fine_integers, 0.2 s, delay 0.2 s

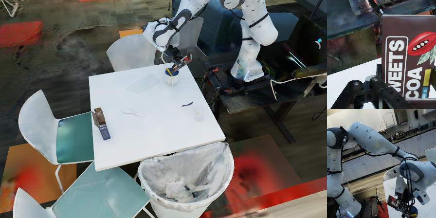R 387 -135 172, -68 20 -71, 32 95 -4, 64. Camera 815 933 1058, -17 -61 -77, -97 26 0
38740,-13522,17185,-4052,-23269,-1151,6404

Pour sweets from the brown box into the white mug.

37833,-12652,16649,-4378,-25246,-1252,2423
